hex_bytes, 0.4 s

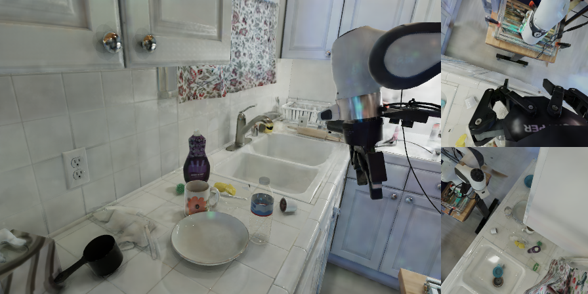R 344 284 514, 21 96 -19, -21 -15 -97, 88. Camera 509, 1 34 94, 100 -3 0

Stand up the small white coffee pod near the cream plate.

6DF5E681382C83176C002
